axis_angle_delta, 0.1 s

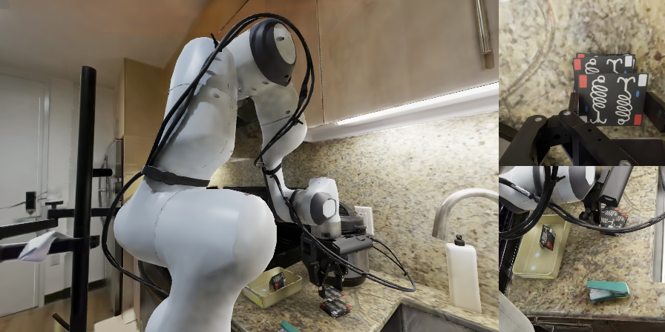R 462 83 50, 3 -1 -100, -98 20 -3, 64. Camera -100 -287 404, 59 80 6, 81 -59 -4

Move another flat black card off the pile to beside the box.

position: -2.8 1.8 1.3; rotation: 0.02 0.08 -1.00 13.0; gripper: 5.4
